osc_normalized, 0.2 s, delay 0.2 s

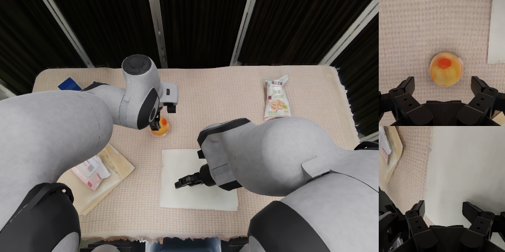R 266 -17 32, -16 70 -69, 16 -67 -72, 60. L 509 80 105, 4 -2 -100, -100 1 -4, 85. Camera 162 -36 873, 37 0 -93, -1 -100 0

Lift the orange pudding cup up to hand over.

[0.000, 0.000, 0.000, 0.000, 0.000, 0.000, -0.41, -0.003, 0.000, -0.002, -0.005, 0.002, 0.004, -0.99]
